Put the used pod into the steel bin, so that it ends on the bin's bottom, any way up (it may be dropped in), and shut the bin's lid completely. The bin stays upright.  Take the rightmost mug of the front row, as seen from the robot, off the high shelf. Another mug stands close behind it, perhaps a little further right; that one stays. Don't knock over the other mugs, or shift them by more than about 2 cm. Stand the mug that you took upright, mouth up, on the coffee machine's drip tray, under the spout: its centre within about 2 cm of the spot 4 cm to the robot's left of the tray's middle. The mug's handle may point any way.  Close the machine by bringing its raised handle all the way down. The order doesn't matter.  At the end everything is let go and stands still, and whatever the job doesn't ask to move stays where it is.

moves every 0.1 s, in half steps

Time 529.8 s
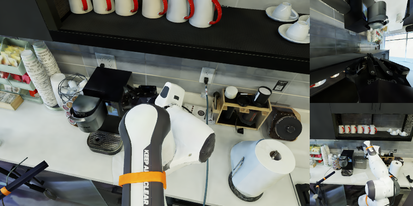C549 R480611369442525578420498441009e499603203

R619412497500514494514
R620414503498514494509
R622416507498514494518
R626416511498514494511
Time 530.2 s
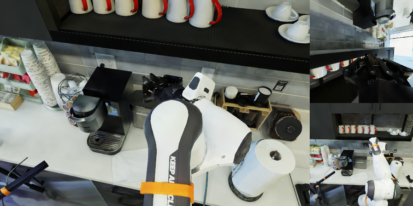C549 R498597367448523582415498447026e499604202

R627418518498514494520
R629420522496514494511
R630422526494514494522
R630422528495514492513
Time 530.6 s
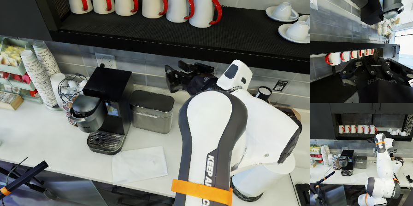C549 R517585366453520586412498452046e500603206

R630420530495514492523
R632420530495516492515
R632420534494516494519
R632422536494516494511
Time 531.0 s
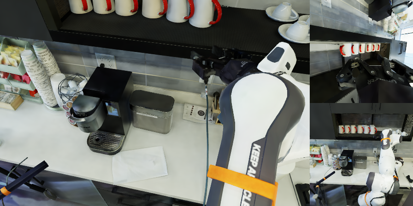C549 R535572366459519589409498459070e502601214

R626432556495514492514
R621442573495514492506
R607456600494512494505
R597464620496510494500
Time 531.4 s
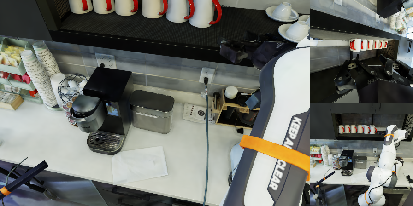C549 R551564370464518592407498464080e505600225

R578476616496506494500
R564484605494506494500
R542490577494504494500
R528492550494504494500
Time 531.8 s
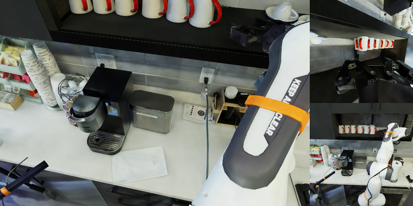C549 R560562384467518592406499466080e508602243

R516492529494502496500
R511494517
R509496513
R509500513
